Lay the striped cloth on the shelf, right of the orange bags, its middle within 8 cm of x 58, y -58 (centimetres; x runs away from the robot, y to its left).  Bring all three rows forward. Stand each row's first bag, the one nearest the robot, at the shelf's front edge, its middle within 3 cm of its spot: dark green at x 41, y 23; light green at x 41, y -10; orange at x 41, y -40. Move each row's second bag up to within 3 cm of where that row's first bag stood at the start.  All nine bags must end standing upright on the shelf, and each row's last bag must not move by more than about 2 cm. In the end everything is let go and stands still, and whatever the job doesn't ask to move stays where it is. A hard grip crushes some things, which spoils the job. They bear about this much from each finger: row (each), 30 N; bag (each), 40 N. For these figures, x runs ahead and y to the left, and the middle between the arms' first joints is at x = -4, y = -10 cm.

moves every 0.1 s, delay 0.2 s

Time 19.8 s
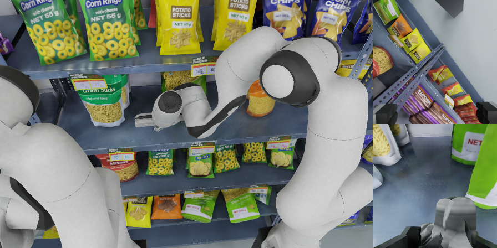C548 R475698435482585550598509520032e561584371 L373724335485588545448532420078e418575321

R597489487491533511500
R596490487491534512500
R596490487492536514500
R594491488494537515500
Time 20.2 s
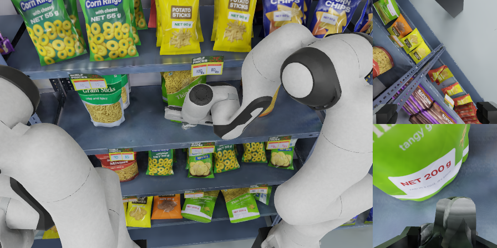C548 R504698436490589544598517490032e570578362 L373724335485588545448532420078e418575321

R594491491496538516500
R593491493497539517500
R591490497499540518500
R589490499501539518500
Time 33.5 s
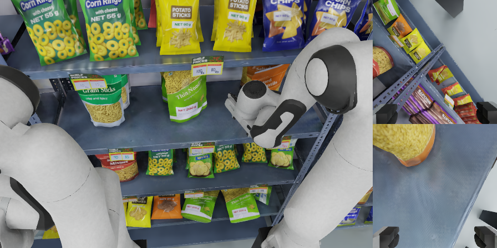C548 R552702435505594534555526421078e580573352 L373724335485588545448532420078e418575321

R479495537513514517500
R482497542516513513500
R488498545519508503500
R494497548521504494500
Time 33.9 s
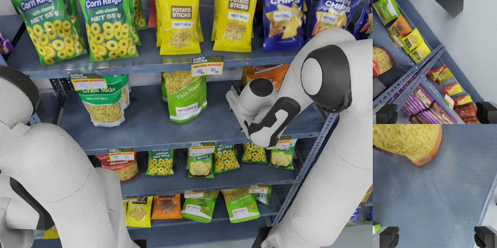C548 R547698441491591540539541417078e576574354 L373724335485588545448532420078e418575321

R500499546521498480500
R502499543520494470500
R504498536518490459500e382556474
R506495531516488452500e381569461
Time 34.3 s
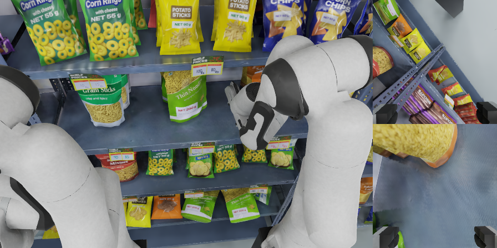C548 R546698449494585553533551421078e557579355 L373724335485588545448532420078e418575321

R509490525514489447500
R513484522514492445500
R515469521516495445500
R514458519517498446500
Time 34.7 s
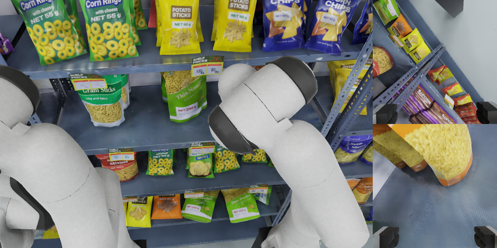C548 R548700453522576561555542428078e531592344 L373724335485588545448532420078e418575321

R510443513520502448500
R505433508523504450500e452642418
R497423500527507455500e470646419
R492418493528507457500
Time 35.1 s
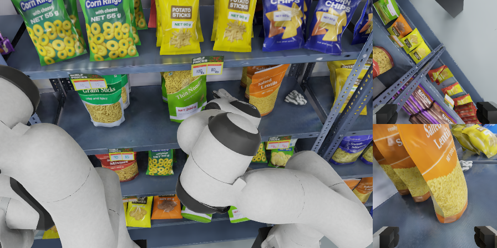C548 R556692454554551567566523429078e512616325 L373724335485588545448532420078e418575321

R488427492525505464500
R486438493522503472500
R487461499514501482500
R489478504507499489500
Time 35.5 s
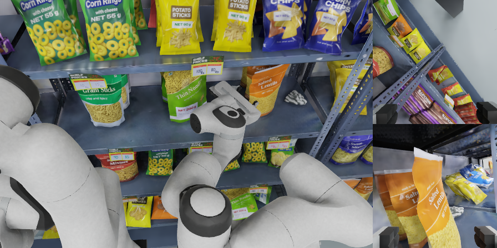C548 R557673450574512567564518426078e507645305 L373724335485588545448532420078e418575321

R490490507502498494500
R489496508499498496500
R489498507498498497500
R489498507498498497500
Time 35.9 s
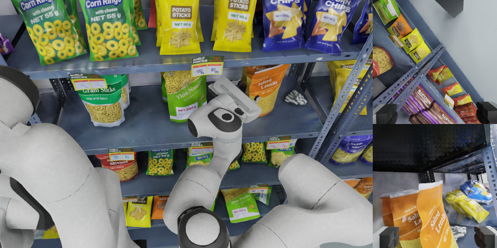C548 R557666449575498566565520426078e509657301 L373724335485588545448532420078e418575321

R490498507498498496500
R493498506498498495500
R497498504498499496500
R500500503499500497500
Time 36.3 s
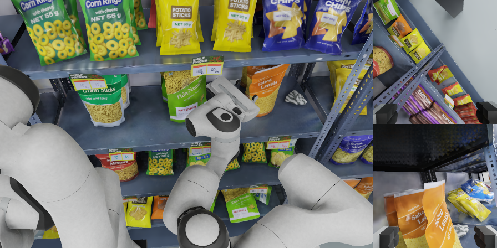C548 R555665450574498567566521427078e509658301 L373724335485588545448532421078e418575321

R501501502
R501502501
R501502500
hold
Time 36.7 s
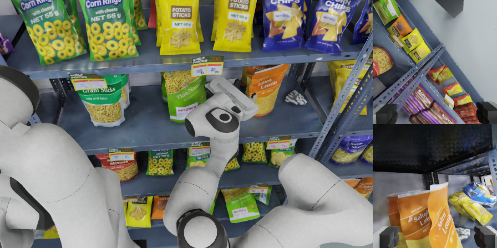C548 R554665450574496567567518428078e509660301 L373724335485588545448532421078e418575321

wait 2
R500501500499501501500
R501501502499502501500
R502501505499505501500
R503501509499508501500
R503501512499510501495
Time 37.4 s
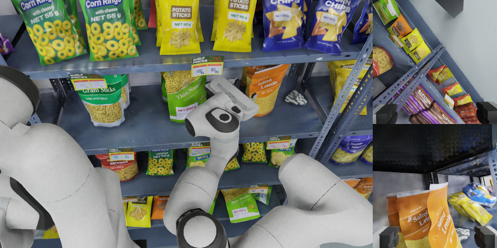C548 R554665451575496566566517427078e508661302 L373724335485588545448532421078e418575321

R503500515500511501495
R505498516500511501493
R506497516500511501493e492485529
R512496516500508501495e493484528
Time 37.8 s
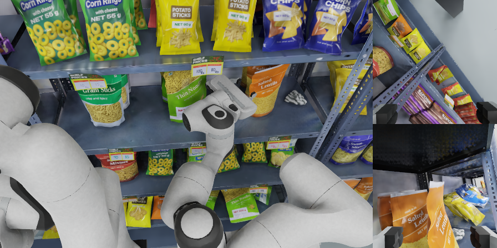C548 R556666453581496559559517421069e507661307 L373724335485588545448532421078e418575321

R516496515500506501493
R522496514499503500493
R525496513499502500493
R524496514499500500494
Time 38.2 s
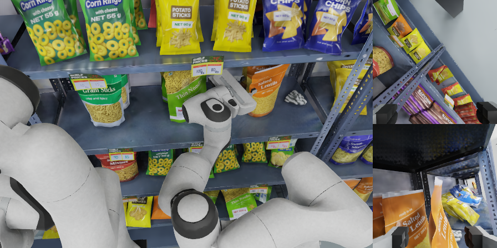C548 R559666458585496552552518416052e505661315 L373724335485588545448532421078e418575321

R523495514499499500493
R517495511500498500496
R511495508500498500494
R505495504500498500495
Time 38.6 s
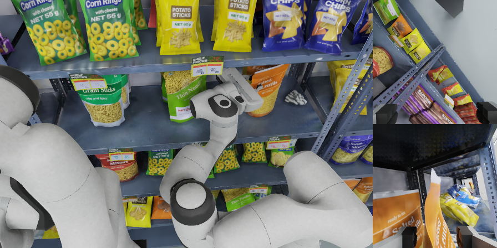C548 R567666462587497550550518415041e503661321 L373724335485588545448532421078e418575321

R501495502500498499496
R500495502500498499493
R501495502500498499493
R501495502500498499493
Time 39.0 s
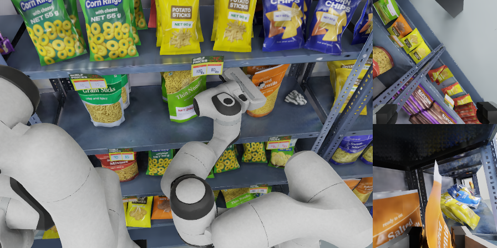C548 R569666463587497550549518415026e503661324 L373724335485588545448532421078e418575321

R501495502500498499493
R501495502500498499493
R501495502500498499495
R501495501500498500494
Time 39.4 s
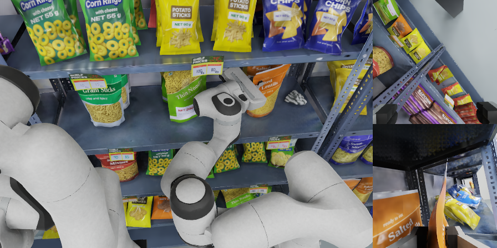C548 R569666464587497550550518415017e503660324 L373724335485588545448532421078e418575321

R501496499500499500494
R501497498500500501495
R501499497499500501495
R501500497499500501507
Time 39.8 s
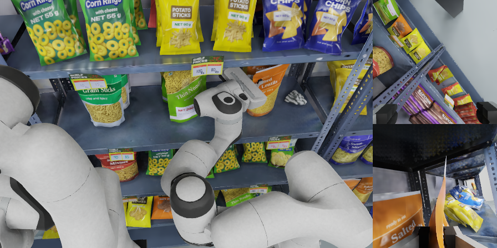C548 R569665465586496551551517416014e503659324 L373724335485588545448532421078e418575321

R501500498
R500493498
R499485499
R499486499
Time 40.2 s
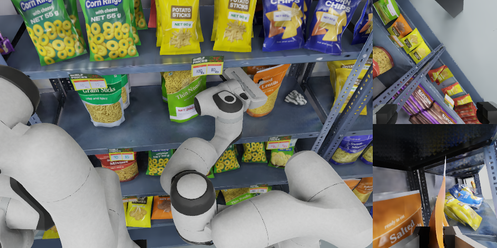C548 R570665464586497551551517416013e503657324 L373724335485588545448532421078e418575321

R499491499
R498497499
R498499499
R498500499
